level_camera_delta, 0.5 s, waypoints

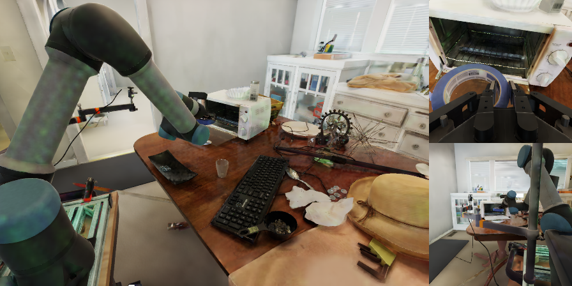R -19 345 952, 53 53 66, 81 -9 -58, 20. Camera 489, -1 46 89, 100 1 0

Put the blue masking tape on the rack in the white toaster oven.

R501501507500502500480
